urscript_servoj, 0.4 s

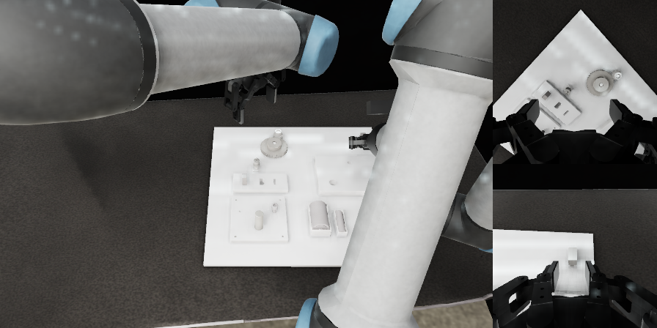R joints -208 -57 136 -212 -70 -19, 580 -316 48, 73 -1 -68, -2 -100 0, 33. L joints -220 -64 87 -113 -90 -81, 580 -62 155, 0 1 -100, 66 -75 0, 85. Camera -117 6 717, 69 -5 -72, -7 -100 0
servoj([-3.6387, -1.0002, 2.3675, -3.6990, -1.2266, -0.3376]) # right
rq_move(156) # right
servoj([-3.8400, -1.1219, 1.5258, -1.9734, -1.5655, -1.4162]) # left
rq_move(0) # left

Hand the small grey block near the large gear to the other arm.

servoj([-3.6256, -0.9692, 2.3396, -3.7071, -1.2418, -0.3207]) # right
rq_move(180) # right
